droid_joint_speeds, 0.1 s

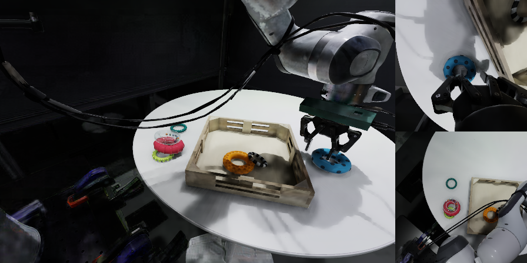R joints -18 60 -1 -67 -1 125 -18, 727 -236 23, 0 1 -100, -3 100 1, 54. Camera 169 -328 361, 57 64 -52, 75 -66 0

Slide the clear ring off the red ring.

[0.01, -0.24, 0.00, -0.10, 0.00, -0.15, 0.01, 0.39]
